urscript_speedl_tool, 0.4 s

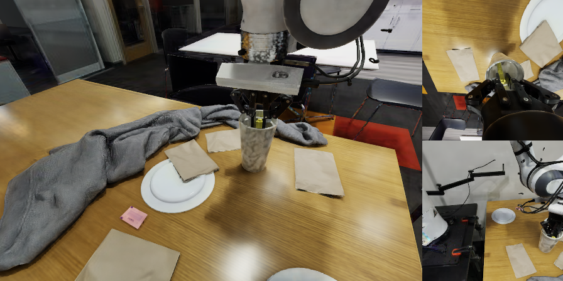R 103 270 422, 6 99 11, -92 1 40, 23. Camera 396, -3 60 80, 100 5 0

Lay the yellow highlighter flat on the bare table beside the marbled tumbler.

speedl(in_tool([-0.001, 0.001, 0.000, 0.00, 0.00, 0.00]), a=5)
rq_move(185)
